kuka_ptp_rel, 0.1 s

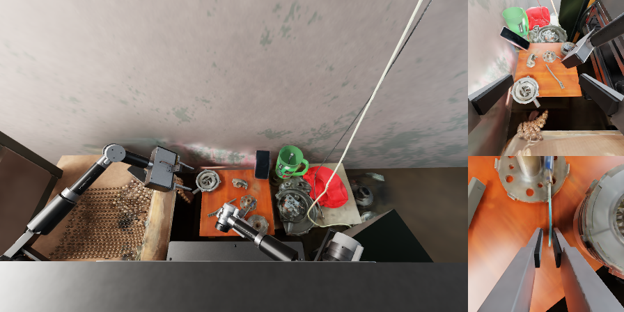R joints 117 -112 -144 -32 -16 67 100, 399 -28 15, 33 -26 -91, -60 -80 1, 11. L joints -95 -71 120 -102 -58 71 61, 496 188 266, 1 -71 -70, -100 -1 0, 82. Torso joints 265. Base. Camera 146 0 1011, 52 1 -85, 0 -100 -1

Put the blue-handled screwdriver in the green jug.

R: PTP_REL {A1 0.01, A2 0.00, A3 0.00, A4 0.11, A5 0.02, A6 0.17, A7 0.12}
R: GRIP(0.0)
